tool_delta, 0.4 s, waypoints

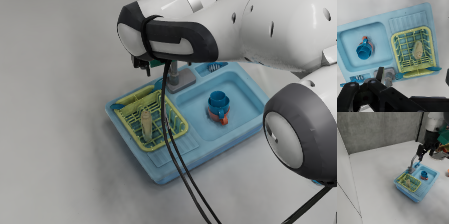R -2 950 761, 5 100 3, -96 5 -28, 88. Camera 1316, 0 83 56, 100 0 0

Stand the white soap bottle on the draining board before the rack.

R452556674494503518500
